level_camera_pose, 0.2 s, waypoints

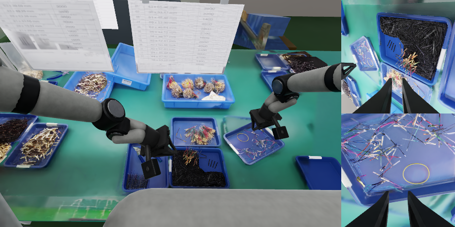R 372 565 442, 0 100 5, -97 1 -22, 24. L 11 481 277, 66 75 1, -75 66 -1, 12. Base. Camera 644, 1 74 68, 100 -1 0
R593641360500600505403501478024 L503620319566575501425566499012 B500500500

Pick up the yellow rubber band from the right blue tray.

R591644362500600504403501476023 L502619316568574501426568499013
